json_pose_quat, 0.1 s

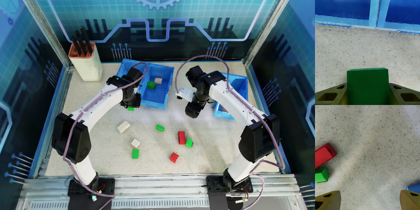R 311 -160 159, 11 6 -99, 86 -51 7, 59. L 354 131 146, 30 -2 -95, -14 -99 -3, 31. Camera -118 22 918, 51 -2 -86, -2 -100 1
{"right": {"position": [0.311, -0.160, 0.159], "rotation": [0.003, 0.867, 0.493, 0.064], "gripper": 0.059}, "left": {"position": [0.354, 0.131, 0.146], "rotation": [0.003, -0.985, 0.072, -0.154], "gripper": 0.031}}

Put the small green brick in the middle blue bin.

{"right": {"position": [0.299, -0.113, 0.157], "rotation": [-0.026, 0.874, 0.474, 0.104], "gripper": 0.057}, "left": {"position": [0.362, 0.161, 0.143], "rotation": [-0.006, -0.984, 0.094, -0.152], "gripper": 0.000}}
